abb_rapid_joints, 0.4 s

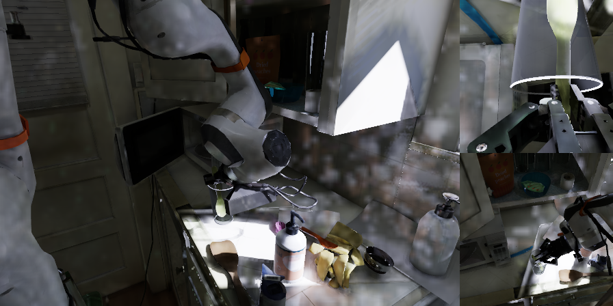R joints -14 8 10 -142 81 127 -143, 492 127 145, 25 78 -57, -95 31 1, 16. Camera 38 -394 511, 65 66 -38, 71 -71 -3
MoveAbsJ [-14.3,7.8,10.0,-142.0,81.1,126.8,-143.3], vmax, fine, tool0;
g_MoveTo 16.5;

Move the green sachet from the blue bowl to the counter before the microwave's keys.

MoveAbsJ [-13.8,9.6,10.0,-140.2,81.0,127.9,-143.3], vmax, fine, tool0;
g_MoveTo 35.4;
